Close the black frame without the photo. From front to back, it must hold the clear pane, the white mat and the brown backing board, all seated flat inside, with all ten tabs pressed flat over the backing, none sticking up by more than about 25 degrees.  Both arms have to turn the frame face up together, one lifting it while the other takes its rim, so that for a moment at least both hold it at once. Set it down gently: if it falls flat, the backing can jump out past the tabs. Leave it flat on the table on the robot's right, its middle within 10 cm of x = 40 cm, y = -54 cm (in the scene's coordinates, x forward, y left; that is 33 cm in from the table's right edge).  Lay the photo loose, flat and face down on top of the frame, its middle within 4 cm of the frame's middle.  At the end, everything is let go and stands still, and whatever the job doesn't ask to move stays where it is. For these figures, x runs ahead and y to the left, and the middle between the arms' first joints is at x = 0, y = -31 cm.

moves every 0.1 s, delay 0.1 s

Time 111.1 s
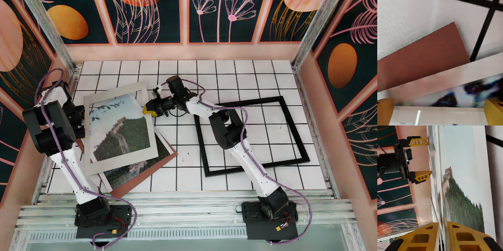C560 R451726395407526476526597503004 L385737381500600499477501597080

R501491504
R501495504
R500495504
R500495503
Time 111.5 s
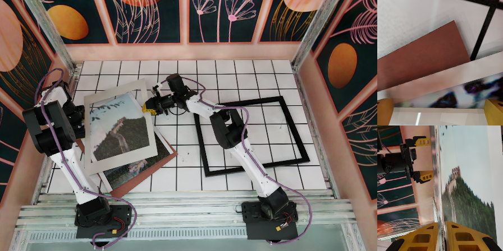C560 R451725395407526476526596503003 L386737381501600499477501597080

R500496502
R500497502
R499498502
hold
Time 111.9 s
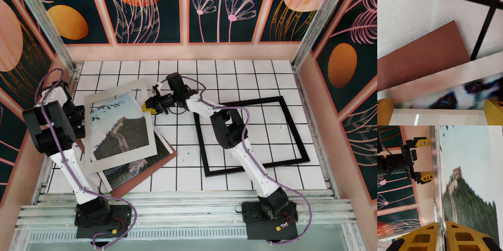C560 R451724395407527476527596503003 L386737381501600499477501597080

hold
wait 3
R500491500
R500482500
R507469501501501500498
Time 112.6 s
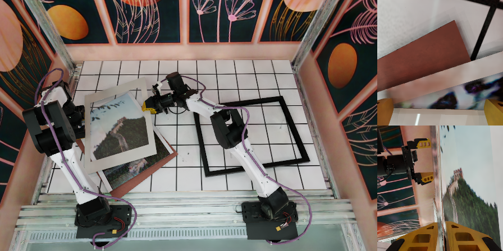C560 R451723396407527477527596503003 L386737381501600499477501597080

R514458503501502500498
R513461502
R520461502503502502498
R525463502503502502498
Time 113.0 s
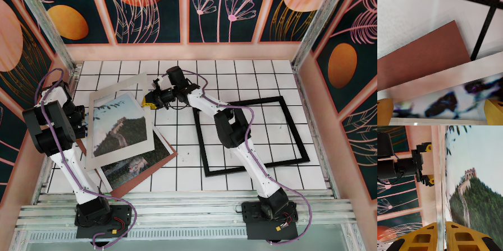C560 R453713397406530482530595503003 L386737381501600499477501597080

R529460501503502501498
R521463501504500503498
R518456498506500503498
R515454494507499503498
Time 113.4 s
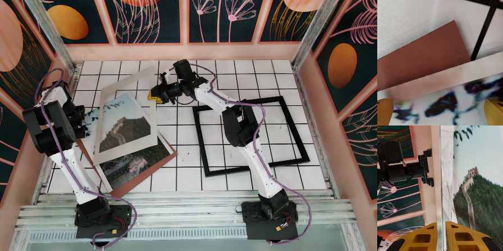C560 R460705399406533488533594501003 L386737381501600499477501597080

R515451490506500502498
R512458492506499503498
R514455492508499503498
R516455493509500502498
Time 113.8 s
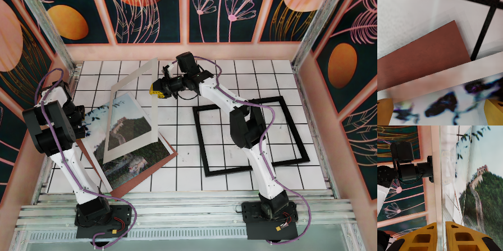C560 R464694398407536492536593504003 L386737381501600499477501597080

R517454493509500501498
R519448492514500501498
R520444491518500501498
R517450493517499502498
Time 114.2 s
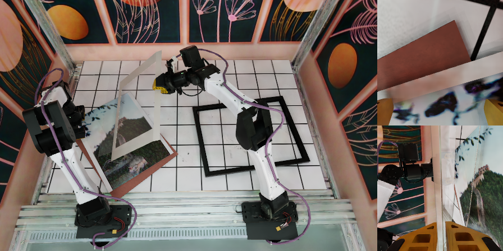C560 R469685396409541498541591509003 L386737381501600499477501597080

R518449492522498502498
R520451493525498501498
R523451492529498500498
R525450491531498500498
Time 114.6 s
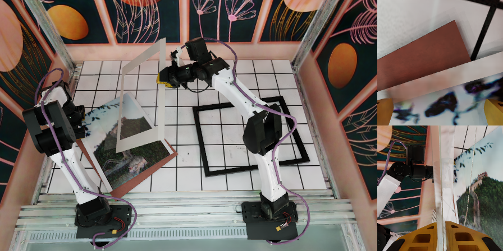C560 R474672395411544508544586525003 L386737381501600499477501597080

R526455491532498499498
R525462492532498498498
R524469493531498497498
R524474494531498496498
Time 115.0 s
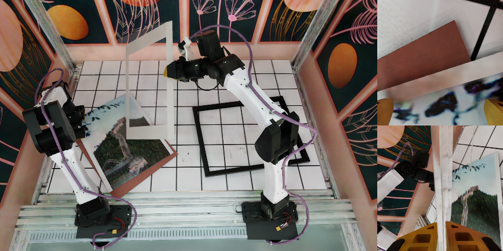C560 R483661392413545521549574546003 L386737381501600499477501597080

R524478495532498495498
R523478495533498495498
R523479496534498496498
R521477498535498496498
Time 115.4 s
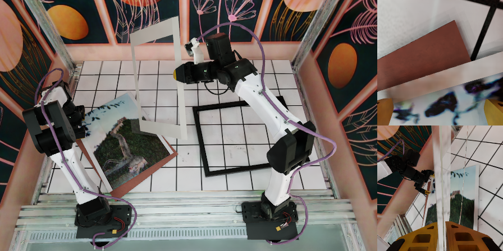C560 R491659388418548531556556561003 L386737381501600499477501597080

R521476500537498497498
R520473502538498497498
R520473501538498497498
R520471502538498497498
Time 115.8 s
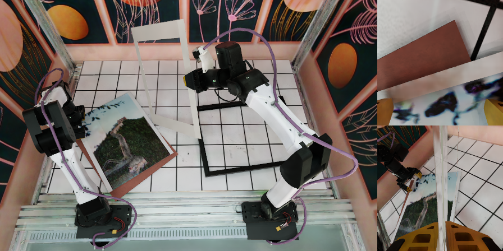C560 R500659385423548543561533572003 L386737381501600499477501597080

R519472502537498496498
R516473502534498497498
R513474503531498497498
R509476504527498498498
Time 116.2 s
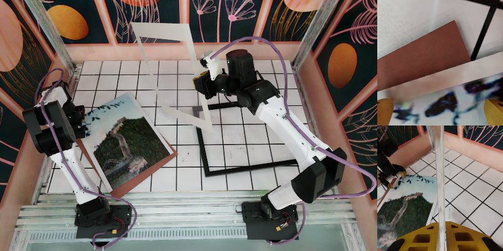C560 R507657383427544553563510577003 L386737381501600499477501597080

R507477504523498500498
R505478504521498501498
R505479504520498501498
R505478503519498501498
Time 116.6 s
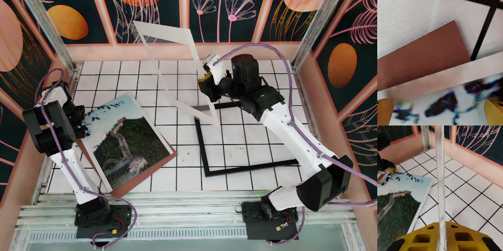C560 R511657383430542558563498577003 L386737381501600499477501597080

R505477503519498501498
R502477503517498503498
R499477504515497504498
R497478505513497505498
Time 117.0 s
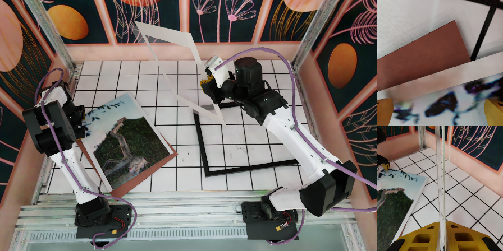C560 R513657382432541561563490577003 L386737381501600499477501597080

R495479505512497506498
R495479505511497506498
R495479505511497506498
R496478505510498506498
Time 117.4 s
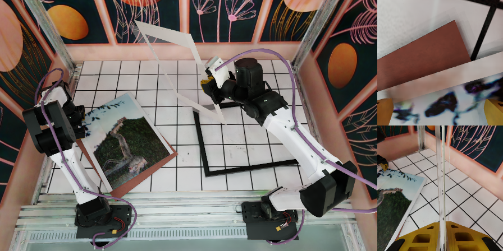C560 R513657382432539562563488577003 L386737381501600499477501597080

R495479503509497506498
R495481502508497505498
R495485501506497504498
R496490501504498503498
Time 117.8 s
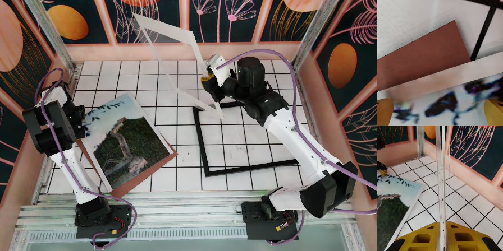C560 R512653383430533563562486577003 L386737381501600499477501597080

R498495500
hold
hold
hold
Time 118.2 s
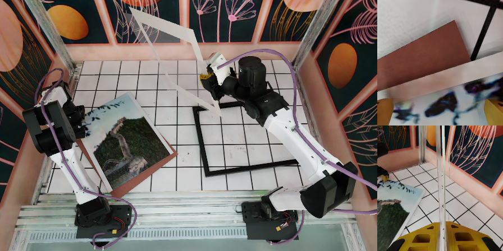C560 R512651383428530563562485577003 L386737381501600499477501597080

R501502500
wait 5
R510503497505503495498 L499493500
R520504494512505490498 L499485500
R528505492517507485498 L499478501
R533501494521508483498 L499473503
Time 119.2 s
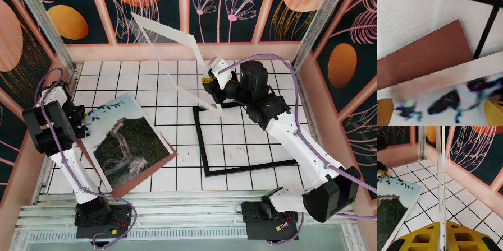C560 R517654379432531566561474575003 L386734381501600497477503597080

R534499497522509481498 L500471503
R534501498522510480498 L502470502501501500500
R534503498520510478498 L514474504501507501500
R535505497519510477498 L526478506501513501500
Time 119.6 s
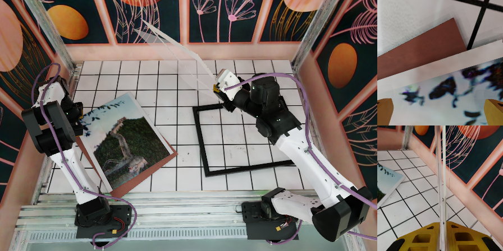C560 R525655376440528575559452565003 L386730381502600496477504597080

R535506496516510476498 L539484508501519501492
R534508495514509476498 L546485510501523502492
R527507497510507481498 L534485508502519502495
R527513494507507480498 L532486506502519502494
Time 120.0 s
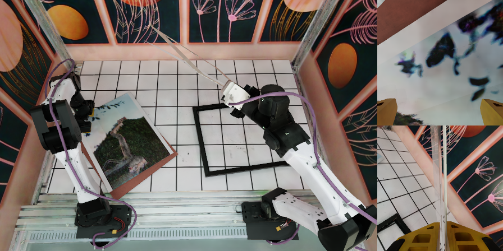C560 R535654373450524583552432551003 L400730383502600493497507600073

R529518491504507478498 L532487506502520502494
R525519492502506480498 L526487506503517502500
R528521489500506478498 L533488508503519502495
R530524486499506476498 L536489509502520502495
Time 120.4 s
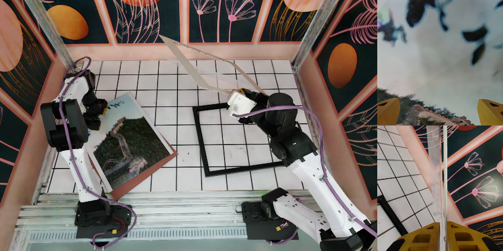C560 R541655369457525587542420544003 L409730385500600491514509599066

R526524488498505479498 L529489508502517502500
R528526484497505477498 L532489509502519502494
R530528483496505475498 L533493510501520502495
R526527485495505478498 L527495508501517502500
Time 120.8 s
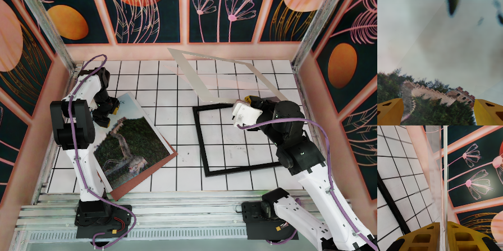C560 R548658363464530589528413540003 L420728387498600492531508595059

R529528483495505477498 L533498509500519502495
R530530481495505475498 L535502507498521502495
R527528485495505478498 L529503507498518502500
R529528482494505476498 L533503507498519502494
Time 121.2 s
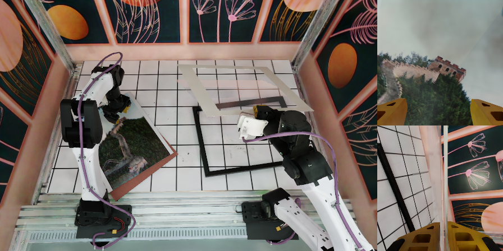C560 R556662357473534590512409539003 L432727389496600492549509587055

R532528481494505474498 L534502507498520502494
R528527484494505477498 L528501507499517502500
R520523490494504483498 L533502506498519502495
R511517496494503489498 L534502505497521502495
